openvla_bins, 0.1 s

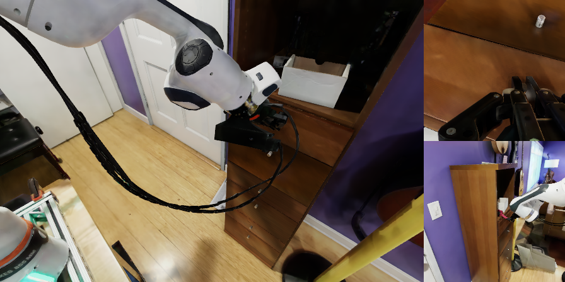R 180 -42 591, 62 29 73, -71 -18 68, 12. Camera 318, -3 -72 -70

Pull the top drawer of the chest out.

122 133 123 127 127 129 0
